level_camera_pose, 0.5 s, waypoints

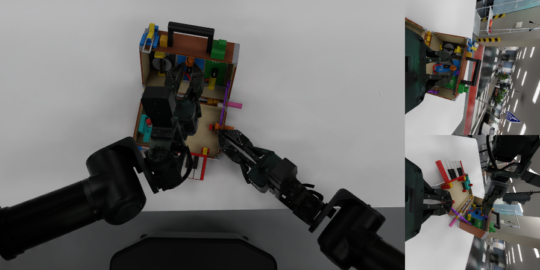R 60 807 144, -68 31 67, 70 -1 71, 0. L -17 728 278, 16 41 90, 98 -20 -8, 19. Camera 843, 2 98 17, 100 -2 0
R515702286432531567570499571000 L496682319516541590598480492019

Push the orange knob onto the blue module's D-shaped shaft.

R516705285433534566570499571000 L496683321516541590598480492000
